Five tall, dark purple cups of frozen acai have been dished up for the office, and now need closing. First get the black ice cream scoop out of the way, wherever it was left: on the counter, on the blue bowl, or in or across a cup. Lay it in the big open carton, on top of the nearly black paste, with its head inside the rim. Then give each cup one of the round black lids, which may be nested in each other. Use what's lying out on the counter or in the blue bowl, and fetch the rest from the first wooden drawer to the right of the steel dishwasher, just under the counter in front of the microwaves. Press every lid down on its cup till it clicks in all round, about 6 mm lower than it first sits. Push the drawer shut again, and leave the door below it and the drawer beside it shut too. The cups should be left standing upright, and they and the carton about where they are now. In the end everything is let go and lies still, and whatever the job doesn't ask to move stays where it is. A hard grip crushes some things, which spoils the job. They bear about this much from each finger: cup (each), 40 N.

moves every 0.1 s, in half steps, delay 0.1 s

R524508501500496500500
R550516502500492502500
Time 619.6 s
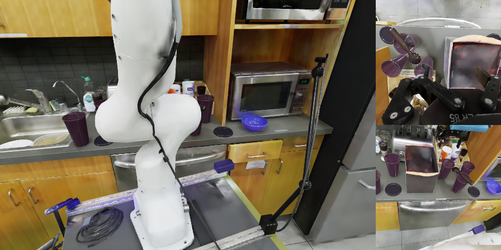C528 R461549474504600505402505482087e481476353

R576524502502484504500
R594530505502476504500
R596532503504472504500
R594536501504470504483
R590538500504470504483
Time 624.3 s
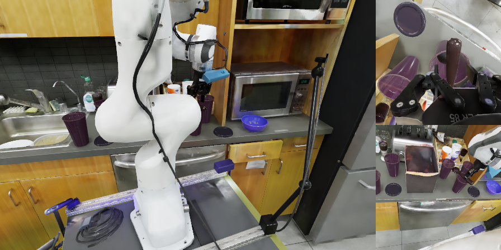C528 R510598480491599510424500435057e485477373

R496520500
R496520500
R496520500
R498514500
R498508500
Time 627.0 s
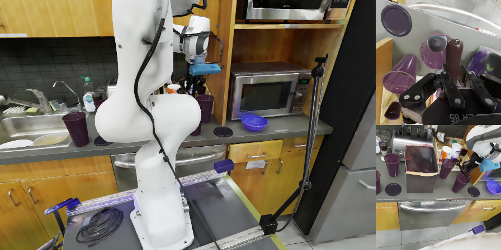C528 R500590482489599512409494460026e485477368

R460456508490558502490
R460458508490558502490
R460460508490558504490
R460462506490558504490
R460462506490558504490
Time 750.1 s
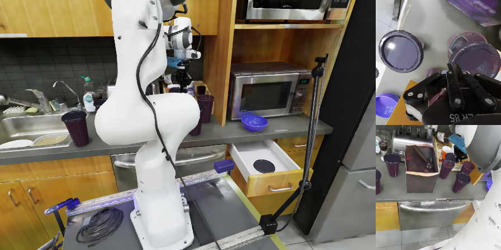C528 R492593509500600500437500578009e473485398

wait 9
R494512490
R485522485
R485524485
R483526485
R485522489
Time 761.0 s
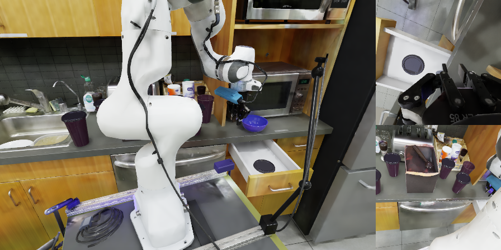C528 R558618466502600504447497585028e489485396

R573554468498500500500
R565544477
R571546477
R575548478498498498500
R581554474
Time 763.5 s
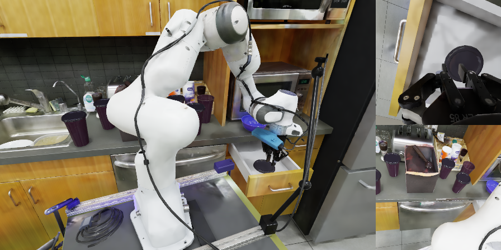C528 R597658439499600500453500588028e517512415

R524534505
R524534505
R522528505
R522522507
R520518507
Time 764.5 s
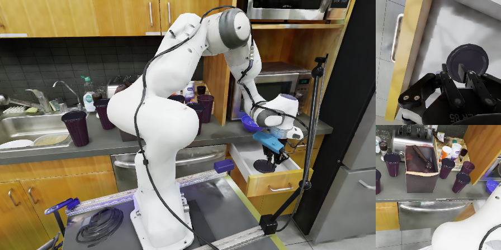C528 R599662439500600501452499588028e519515416

R508506502
R504502500
hold
R500496500
R498494498
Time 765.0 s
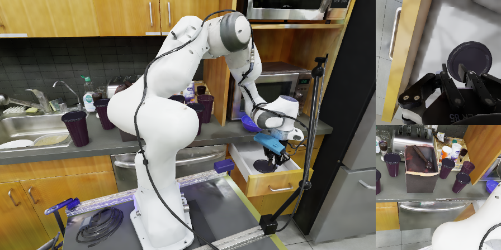C528 R601663439501600500451500587028e520517417

R498496498
R498496498
R498496498
R498496498
R498496498
R498496498
R498496498
R498496498
R496496498
R496496498
R496496498
R496498498
R496498498
R494500498
R496500498
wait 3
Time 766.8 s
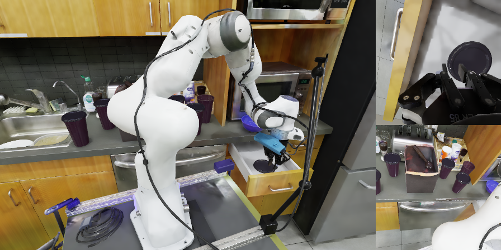C528 R600663439500600501451500587028e520517417

hold
R500512504
R502522506
R504530508
R506536508
R508540510
R512540509
R517540511
R521540511
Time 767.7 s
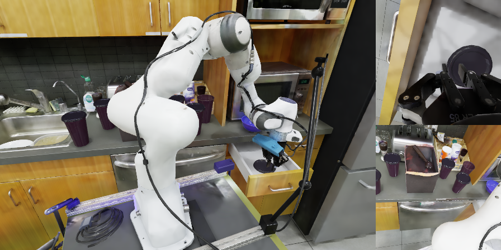C528 R598666439499600500451500587028e520518417

R521540511
R520534509
R520528509
R521524511
R521520511
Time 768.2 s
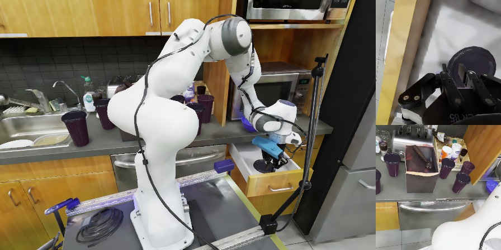C528 R599668439499600499451500587028e522520418

R519520511
R516520509
R512516505
R508510504
R502502502
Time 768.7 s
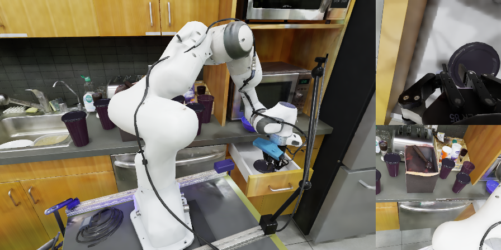C528 R601671440500600500451500587028e523523418

hold
R496502498
R496502498
R496502498
R496502498
R496502498
R496502498
R496502498498500502472
R496502498498500502472
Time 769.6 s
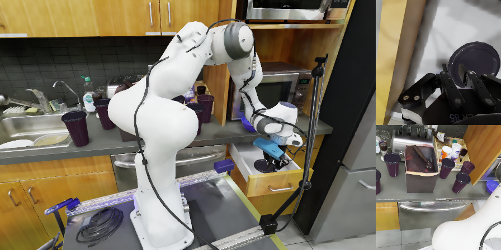C528 R601671441501600501451500587027e523523418

R496502496498500502475
R494504492498500502485
R494504492498500502492
R494504492498500502492
R494504492498500502492
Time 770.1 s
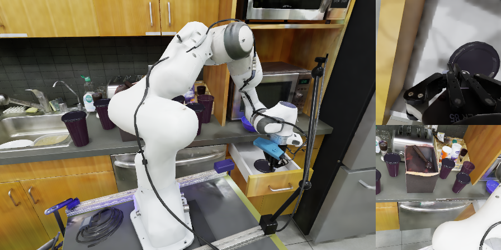C528 R602670441501600501451500587008e523522418

R494504494
R494504494
R494504494
R494504492
R494504492
R496496496
R498488498
R494458500
R490430502498502502492
R472388509498514502492
R451350514498526504492
R448368508498522504492
R426362510498526506492
R410364506496532506492
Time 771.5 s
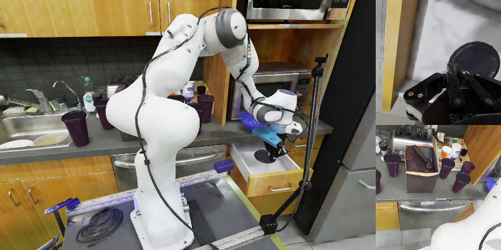C528 R600656445502600502458499591008e516514417

R394358509496538506492
R410388504496528506492
R400386507498530506492
R392386505498534506492
R380376510498538506492
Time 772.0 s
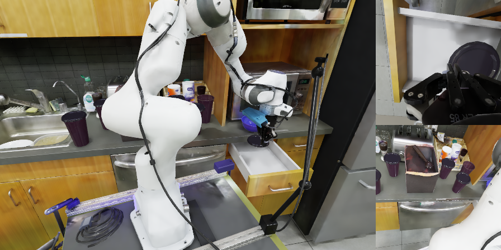C528 R588638451503600501474500597008e502500413

R398402505498530506492
R388402507500530508492
R384402506500534508492
R370396510500538508492
R357390517500540510492
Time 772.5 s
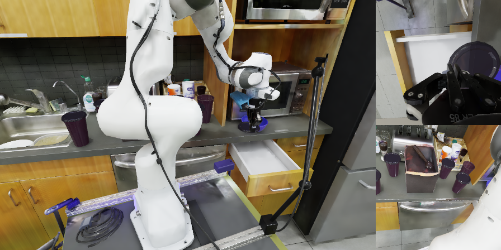C528 R573621458504600500493500600008e491489403

R384418504500530510492
R382422504500532510492
R380424502500534510492
R380428506500534510492
R380432510500532510492
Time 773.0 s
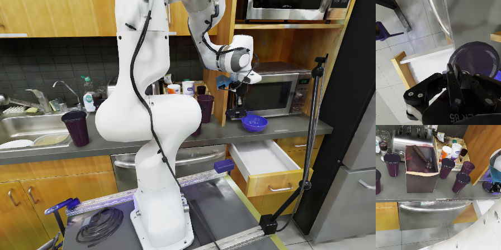C528 R555607466504600500512499599008e487481387

R390438507500530508492
R416454496498522508492
R422460500496522506492
R422462506496522506492
R417458516494526504492
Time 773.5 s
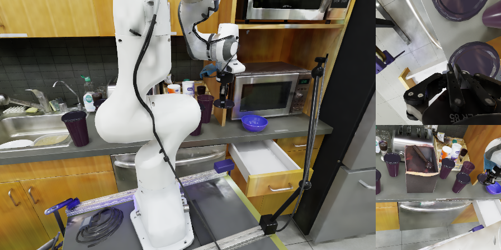C528 R539597472502600502527497596008e487478377

R432464509494520504492
R441462521494520502492
R447462531494522502492
R444460543494526502492
R454468534492522502492
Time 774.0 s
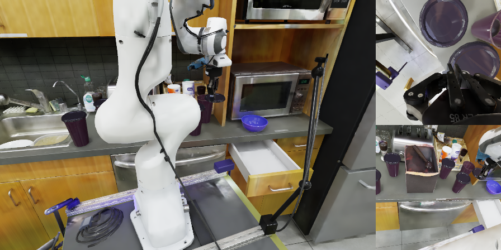C528 R527592480501600503538497592008e486478377

R462480544492520502492
R472488549492518502492
R479492553492518500492
R482494551490516500492
R486496539490514500492
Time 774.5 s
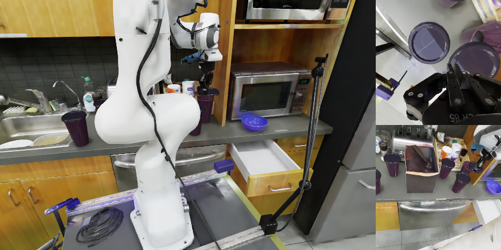C528 R521589491500600504546496589008e483479383

R491502526490510500492
R495506518492508500492
R496508510492508500492
R496506506494506502492
R496504506494506502492
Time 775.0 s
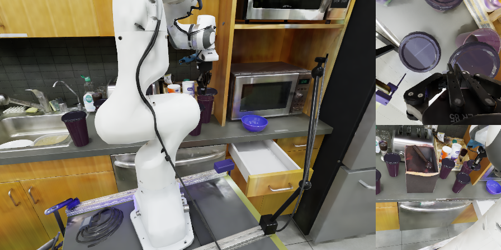C528 R519591497501600503549497587008e480482391

R498504506494506502492
R498504506494504502492
R498502504494504502492
hold
R502494496
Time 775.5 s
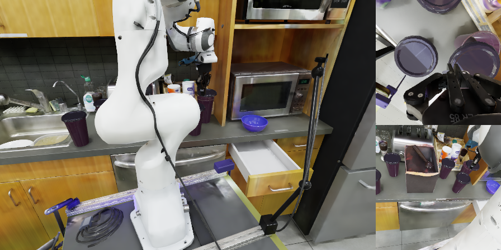C528 R518594500501600502550498586008e478483395

R502492492
R502490490
R502490490
R502492490
R502494492
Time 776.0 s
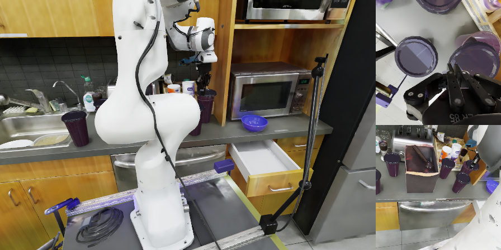C528 R518593500500600500551500586008e478484396

R500496494
R500498496
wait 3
R496498498
R496498498
hold
hold
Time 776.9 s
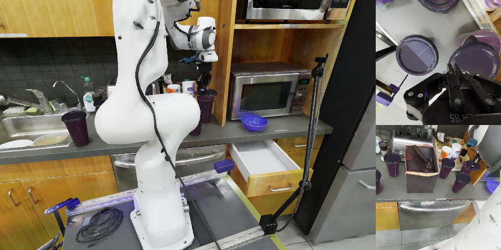C528 R519593499500600500551500586008e478483396

hold
hold
hold
hold
hold
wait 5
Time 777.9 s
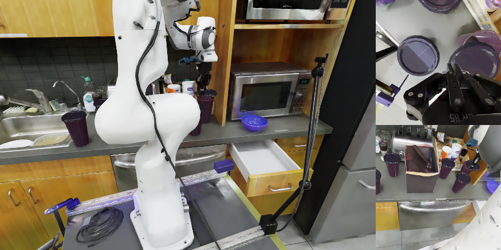C528 R518593499500600499551501586008e478483395

R499510518
R498520532
R498520536
R502526546
R504526552
R507526554
R508526550502496496492
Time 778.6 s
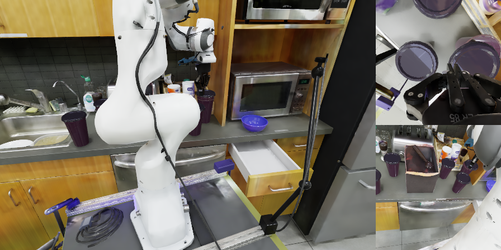C528 R517595502498600500553501585008e477485398

R510524544502496496492
R510524538502496496492
R512526535
R512528533
R512528531
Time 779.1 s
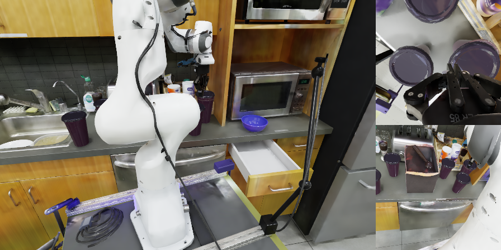C528 R516597505500600499553501585008e475487402

R511524529
R511520527
R513516527
R513512525
R513512521
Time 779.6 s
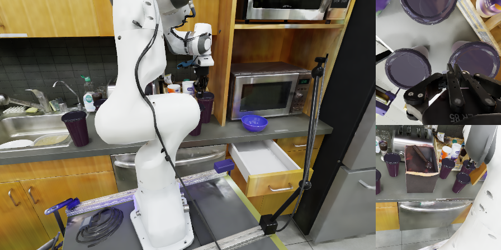C528 R516599507500600500552500585008e475488404

R509508514
R504504508
hold
hold
R498496498
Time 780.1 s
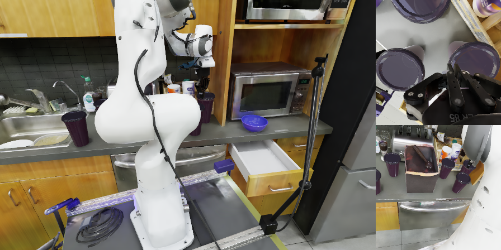C528 R518601509501600500551499586008e475490407

R498498496
R498498496
R498498496
R498498496
R498498496
R498498496
R498498496
R498498496
R498498496
R498498496
R498498496
R498498496
R498500494
R498500494
R498502496
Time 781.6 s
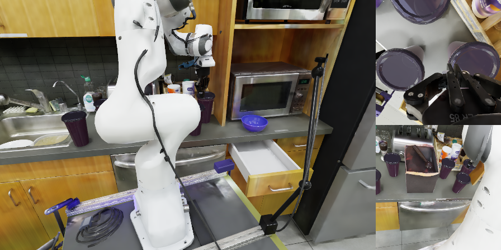C528 R518600509501600500551499586008e475489406

hold
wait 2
R498510498
R498522496498500500492
R498526498
R500528502
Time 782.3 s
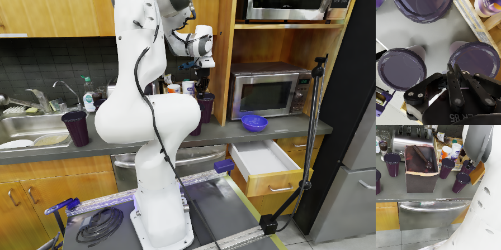C528 R517601508500600500551500586008e475489406

R502526506
R504528504
R504522504
R504516506500498498492
R504508506500498498514
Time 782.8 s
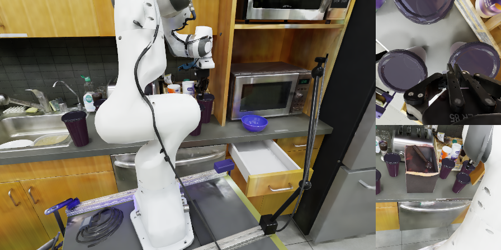C528 R517602508500600500552500586008e475489406

R506500508500498498511
R504488508500498498511
R506476508
R513470519
R522466533
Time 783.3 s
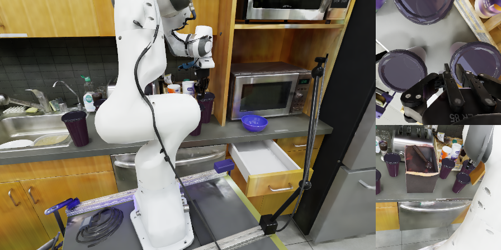C528 R517601508499600501552500586019e475489406

R539476554
R549488568
R549504570
R537530554496498498500
R524548539494498496500
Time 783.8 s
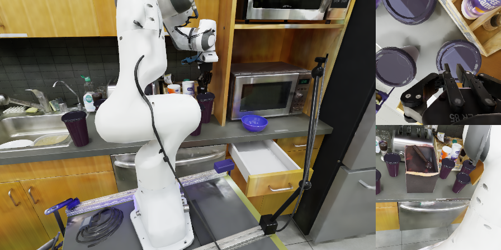C528 R521596515499600502552498585019e476491409

R513546525494498496500
R509542520496498498500
R509536518
R511528518
R513528517
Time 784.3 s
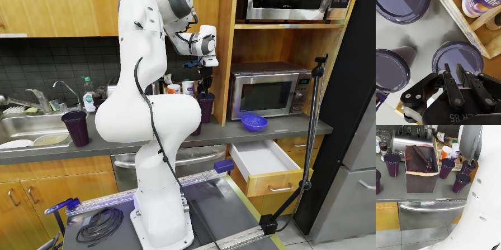C528 R522602516499600499552501585019e476495414

R511530518500498496500
R511534516
R511540514498498496500
R511542512
R511536512
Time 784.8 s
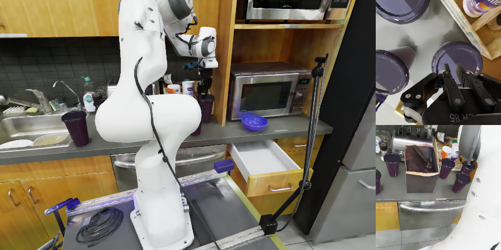C528 R522603516499600499552501586019e476495414

R511538512
R511538512
R511538512
R511538512
R511538512
R511538512
R511538512
R511538512
R504512506
R500488500502498498500
R503468486
R509448472
R517454443502484498500
R526466417500470498500
R522482417500468500500
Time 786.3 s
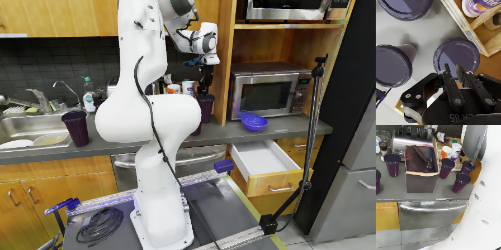C528 R523598513499600501549500587019e477492410

R526500413500462500500
R528512413502458498500
R527514427502462498500
R530520422502460498500
R534520418504456498500
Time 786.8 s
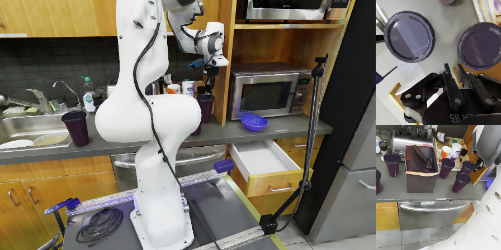C528 R527598499497600500529501596019e480486400

R531518430504462498500
R532520424504460498500
R534522422504456498500
R533520432504462496500
R535522428504460498500
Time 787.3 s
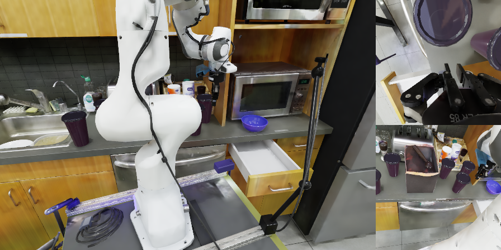C528 R531602485495600501504500600019e483482392

R537524426504456498500
R535520436504462496500
R539524432504460496500
R541526428506456496500
R537522438504462496500
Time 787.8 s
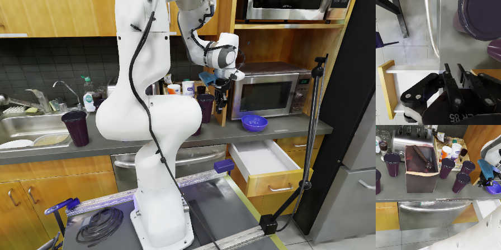C528 R536607473494600501481498598019e486480386

R541526432504460496500
R545528430506456496500
R541524440506460496500
R545526436506460496505
R549528434506456496505
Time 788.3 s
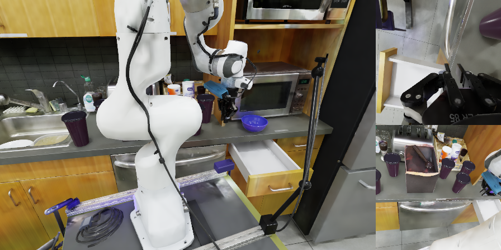C528 R542613461493600502457495590020e488480383

R543522446504462496500
R549526442506460496500
R553528441506458496500
R548526450506464498500
R556530447506462496500
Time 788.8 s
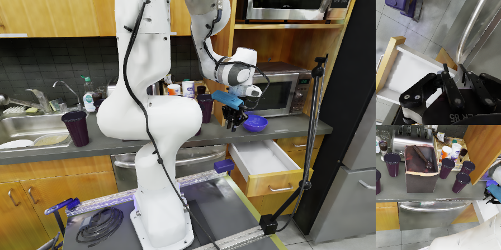C528 R549618449492600503436493577025e490480381

R563534445506458496500
R560532453504464494500
R568536449502462492500
R573540444502458492500
R566536453502464492500
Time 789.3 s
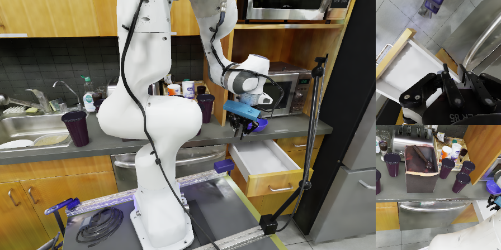C528 R556623439491599505420490559025e492480382

R574538448502462492500
R578540448502458492500
R572534458500462492500
R578536456500460490500
R584536456500456490500
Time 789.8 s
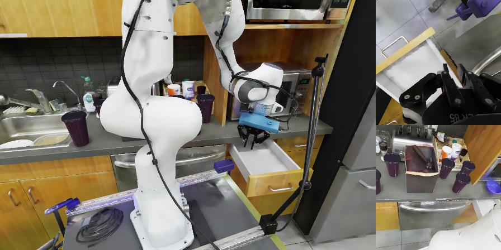C528 R565628429491599506408490538025e495482386

R576534462500462492500
R582538458500462492500
R588540454500458490500
R580536462500464490500
R582542458500460490500
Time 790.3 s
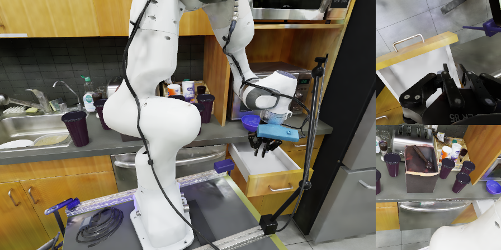C528 R574633420492599507401492515025e501486390

R586548456500456492500
R576544464500462492500
R580552460500468492500
R582558458500472492500
R578558462500476492500
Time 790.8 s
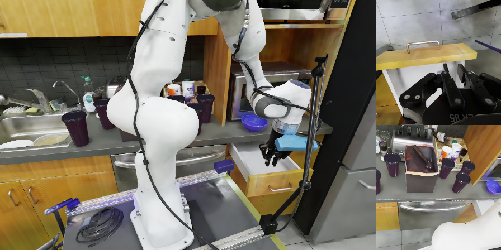C528 R584639412494600508400494492025e509490393

R578570460498484492500
R578578462498490492500
R578588462498494492500
R565572473496496494500
R559580477496498494500
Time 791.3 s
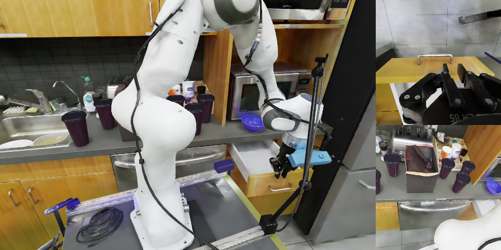C528 R593649405495600508401497485025e519498396

R553584483498498494500
R549586486498498494500
R547584484498498494500
R543568486498498494500
R538560490500498494500
